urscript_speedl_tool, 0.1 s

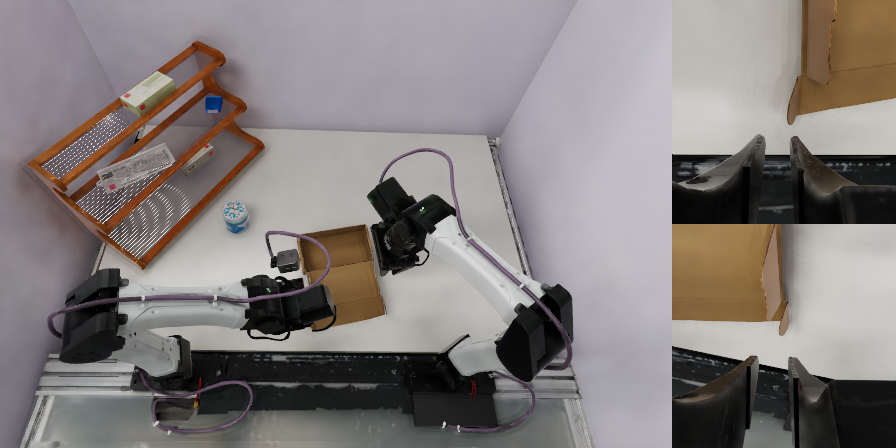R 153 818 385, -11 97 22, 98 6 21, 24. L -42 878 297, 12 85 52, 97 -21 12, 20. Camera 969, 4 85 52, 100 -5 0

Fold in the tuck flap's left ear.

speedl(in_tool([0.000, 0.000, 0.000, 0.00, 0.03, -0.03]), a=5) # right
rq_move(184) # right
speedl(in_tool([-0.018, -0.005, -0.010, -0.31, 0.25, -0.05]), a=5) # left
rq_move(184) # left
